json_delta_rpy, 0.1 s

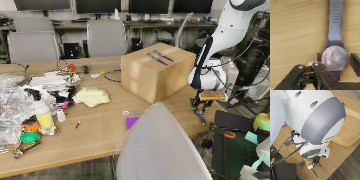R 279 -363 20, -1 2 -100, 87 49 0, 47. Camera 309 544 700, 35 -76 -55, -90 -43 3

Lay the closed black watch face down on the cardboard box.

{"arm": {"position": {"x": -0.8, "y": 0.1, "z": -0.6}, "rotation": {"roll": -0.1, "pitch": -0.1, "yaw": -0.1}, "grip": 0.74}}
